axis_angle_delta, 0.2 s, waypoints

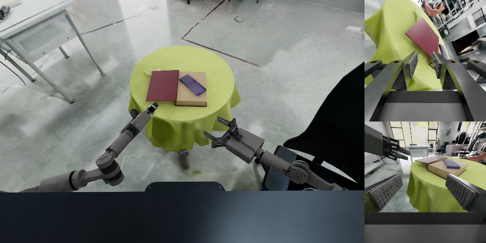R 386 -113 88, 67 70 -23, 72 -69 0, 80. L 481 140 85, 87 -27 -42, 16 -66 74, 30. Base. Camera 63 0 656, 52 1 -85, 0 -100 -2

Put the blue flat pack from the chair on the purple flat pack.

right position: -1.0 -0.5 0.0; rotation: 0.20 0.02 0.98 1.7; gripper: 8.1
left position: 0.0 0.0 0.0; rotation: -0.54 0.28 0.79 0.7; gripper: 3.2
base: 0.0 0.0 0.0
